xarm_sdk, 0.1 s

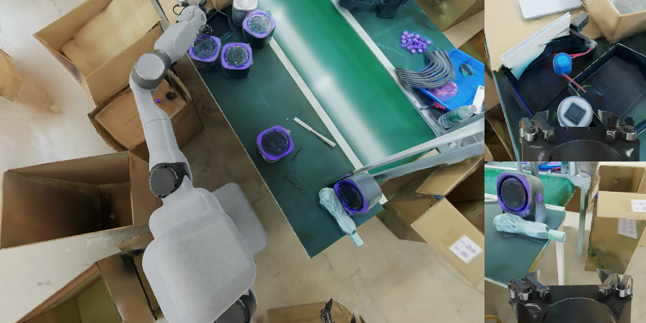R 291 -445 161, 74 31 -60, 38 -92 -1, 88. L 411 897 44, 22 46 -86, 91 -42 0, 76. Camera 134 -4 1133, 11 19 -97, 87 -50 0
right.set_servo_cartesian([291.2, -445.2, 161.3, -179.1, -52.9, 21.6])
right.set_gripper_position(850)
left.set_servo_cartesian([410.8, 896.7, 44.2, -179.9, -30.8, 64.9])
left.set_gripper_position(736)

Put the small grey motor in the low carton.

left.set_servo_cartesian([413.0, 897.0, 46.5, -180.1, -31.0, 65.1])
left.set_gripper_position(734)
